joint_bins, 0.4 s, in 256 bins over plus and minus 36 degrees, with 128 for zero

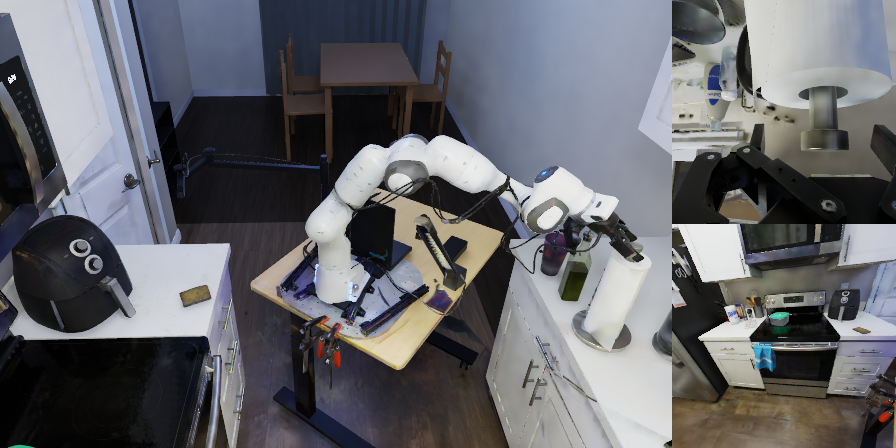R joints 99 30 10 -87 -22 173 17, -279 833 325, -26 78 -57, -95 -32 0, 88. Camera 1107 802 1160, -67 -48 -56, -58 81 0

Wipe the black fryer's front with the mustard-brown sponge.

128 128 128 128 128 128 128 255
